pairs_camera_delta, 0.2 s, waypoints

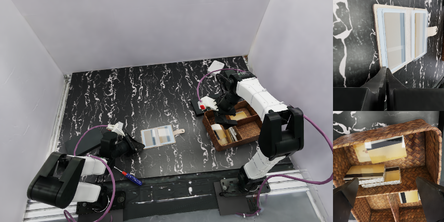R 253 35 888, -28 59 76, -13 -80 58, 88. L -120 164 935, 56 -27 79, 64 -47 -61, 0. Camera 891, -2 -54 -84

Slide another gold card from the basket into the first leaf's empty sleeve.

R: position x=-2 y=+11 z=-4 rotation rx=-0.8 ry=-9.5 rz=-2.3 grip=+1 | L: position x=-5 y=+12 z=+7 rotation rx=-2.9 ry=-1.9 rz=+0.9
